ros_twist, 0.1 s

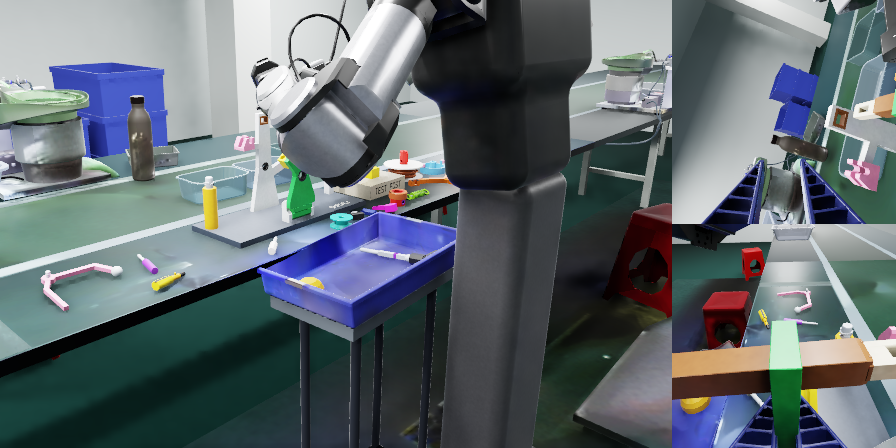R 405 77 178, -2 97 -25, 100 2 0, 12. L 422 146 311, 82 -57 -2, -23 -30 -93, 29. Camera -569 1004 473, 64 -69 -33, -73 -68 1

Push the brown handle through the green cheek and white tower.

right_twist: {linear: {x: 0.000, y: 0.000, z: 0.000}, angular: {x: 0.00, y: 0.00, z: 0.00}}
right_gripper: {position: 0.000}
left_twist: {linear: {x: -0.209, y: -0.079, z: -0.150}, angular: {x: 0.51, y: -0.43, z: -0.19}}
left_gripper: {position: 0.030}
